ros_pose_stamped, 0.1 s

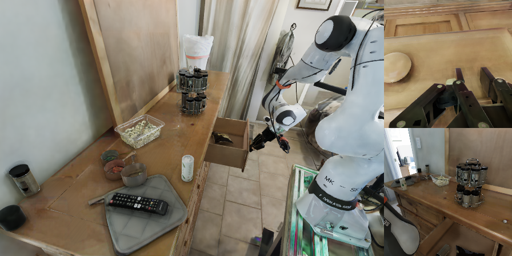R 313 -345 -159, 51 20 -83, -24 97 9, 28. Camera 238 597 515, 38 -76 -54, -88 -48 5
pose: {position: {x: 0.3128, y: -0.3451, z: -0.1586}, orientation: {x: -0.103, y: 0.952, z: 0.077, w: 0.279}}
gripper: {position: 0.0275}

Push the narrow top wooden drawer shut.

pose: {position: {x: 0.3628, y: -0.3449, z: -0.1704}, orientation: {x: -0.100, y: 0.943, z: 0.078, w: 0.307}}
gripper: {position: 0.0282}
